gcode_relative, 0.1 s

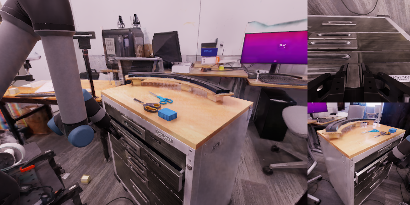R 448 169 -171, 45 1 -89, -2 100 0, 22. Camera 188 -482 294, 58 72 -39, 77 -64 -3

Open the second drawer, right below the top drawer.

G91 G1 X-17.0 Y0.0 Z0.1 A0.0 B0.5 C0.0 S0.3
